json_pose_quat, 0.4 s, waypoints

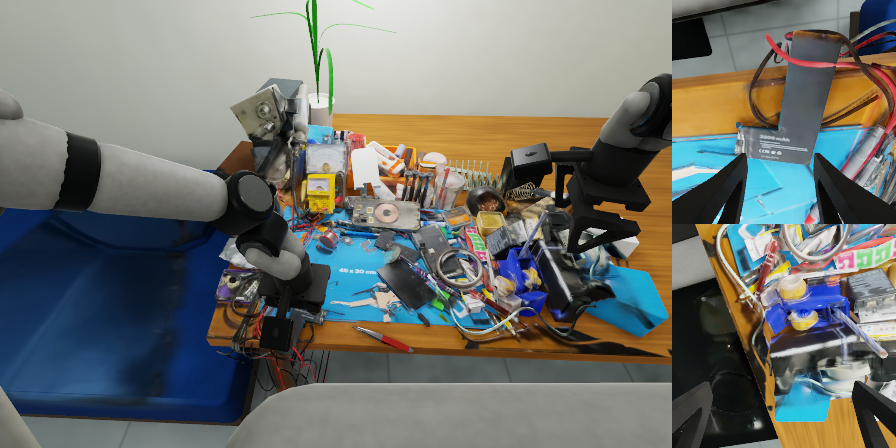R 391 -268 219, 0 0 -100, 97 -26 0, 89. L 356 124 47, 3 -4 -100, 18 98 -4, 42. Base. Camera 65 62 561, 69 0 -72, 0 -100 0
{"right": {"position": [0.391, -0.268, 0.219], "rotation": [0.002, 0.794, 0.608, 0.001], "gripper": 0.089}, "left": {"position": [0.356, 0.124, 0.047], "rotation": [0.017, 0.088, 0.996, -0.020], "gripper": 0.042}, "base": [0.000, 0.000, 0.000]}

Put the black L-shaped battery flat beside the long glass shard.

{"right": {"position": [0.392, -0.268, 0.220], "rotation": [0.001, 0.795, 0.607, 0.004]}, "left": {"position": [0.340, 0.139, 0.043], "rotation": [0.009, 0.147, 0.989, -0.005], "gripper": 0.043}}
